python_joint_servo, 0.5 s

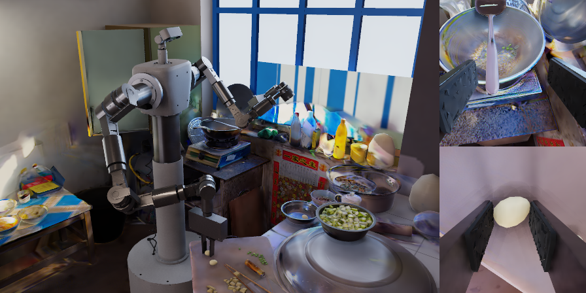R joints 127 -56 -122 -85 46 103 -50, 394 -422 31, 0 0 -100, 96 -29 0, 30. L joints -130 -98 67 -94 96 134 -73, 261 635 361, -69 38 -62, 47 88 0, 62. Camera 904 -1674 986, -32 88 -34, 94 34 0
right.servo_j([2.216, -0.971, -2.124, -1.490, 0.802, 1.793, -0.866])
right.gripper.move(0.030)
left.servo_j([-2.269, -1.718, 1.161, -1.640, 1.671, 2.341, -1.278])
left.gripper.move(0.062)

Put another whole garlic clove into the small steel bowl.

right.servo_j([2.272, -1.014, -2.059, -1.567, 0.827, 1.886, -0.753])
right.gripper.move(0.027)
left.servo_j([-2.260, -1.719, 1.156, -1.645, 1.670, 2.341, -1.282])
